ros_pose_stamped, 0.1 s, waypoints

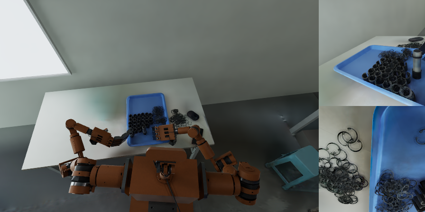R 433 -37 65, 39 -51 -77, -77 -64 4, 108, tips -130 -34 145, -215 -155 114, -195 -189 113, -166 -214 101. L 407 430 181, 94 1 -35, 14 -93 35, 121, tips -131 38 143, -216 177 107, -192 209 104, -161 232 94. Camera -166 12 1399, 56 4 -83, 6 -100 0
right_pose: {position: {x: 0.4326, y: -0.0368, z: 0.0654}, orientation: {x: 0.853, y: -0.394, z: 0.302, w: 0.161}}
right_gripper: {position: 0.1083}
right_thumb: {thumb_x: -0.1295, thumb_y: -0.0335, thumb_z: 0.1454}
right_index: {index_x: -0.2154, index_y: -0.1546, index_z: 0.1143}
right_middle: {middle_x: -0.1947, middle_y: -0.1886, middle_z: 0.1132}
right_ring: {ring_x: -0.1665, ring_y: -0.2137, ring_z: 0.1011}
left_pose: {position: {x: 0.4068, y: 0.4300, z: 0.1808}, orientation: {x: 0.807, y: 0.161, z: 0.559, w: 0.104}}
left_gripper: {position: 0.1210}
left_thumb: {thumb_x: -0.1314, thumb_y: 0.0376, thumb_z: 0.1432}
left_index: {index_x: -0.2158, index_y: 0.1773, index_z: 0.1069}
left_middle: {middle_x: -0.1915, middle_y: 0.2088, middle_z: 0.1045}
left_ring: {ring_x: -0.1608, ring_y: 0.2324, ring_z: 0.0942}

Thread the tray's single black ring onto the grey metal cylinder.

right_pose: {position: {x: 0.4289, y: -0.0349, z: 0.0654}, orientation: {x: 0.855, y: -0.389, z: 0.303, w: 0.160}}
right_gripper: {position: 0.1076}
right_thumb: {thumb_x: -0.1294, thumb_y: -0.0329, thumb_z: 0.1458}
right_index: {index_x: -0.2160, index_y: -0.1551, index_z: 0.1145}
right_middle: {middle_x: -0.1944, middle_y: -0.1884, middle_z: 0.1134}
right_ring: {ring_x: -0.1662, ring_y: -0.2135, ring_z: 0.1014}
left_pose: {position: {x: 0.4049, y: 0.4283, z: 0.1788}, orientation: {x: 0.807, y: 0.161, z: 0.558, w: 0.104}}
left_index: {index_x: -0.2157, index_y: 0.1772, index_z: 0.1070}
left_middle: {middle_x: -0.1905, middle_y: 0.2080, middle_z: 0.1055}
left_ring: {ring_x: -0.1605, ring_y: 0.2321, ring_z: 0.0944}
